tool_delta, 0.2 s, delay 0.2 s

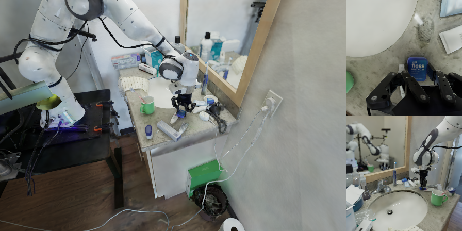R 54 643 695, -7 100 3, 92 8 -38, 46. Camera 658, 0 69 72, 100 -1 0

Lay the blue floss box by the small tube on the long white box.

R499497499500500501456
